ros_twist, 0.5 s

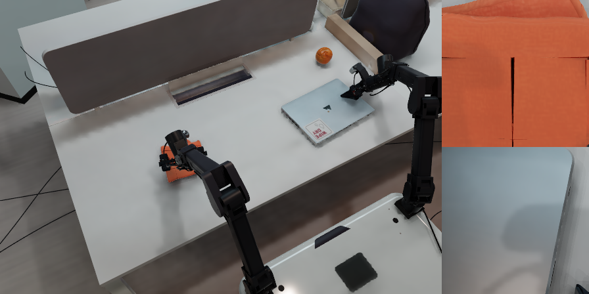R 519 -471 24, 54 38 -75, 30 -92 -24, 88. L 537 308 23, 52 -11 -85, -24 -97 -1, 88. Camera -157 526 1115, 51 -28 -82, -47 -88 1

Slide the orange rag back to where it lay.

right_twist: {linear: {x: 0.000, y: 0.000, z: 0.000}, angular: {x: 0.00, y: 0.00, z: 0.00}}
right_gripper: {position: 0.088}
left_twist: {linear: {x: 0.013, y: 0.078, z: 0.031}, angular: {x: -0.01, y: -0.01, z: -0.01}}
left_gripper: {position: 0.088}
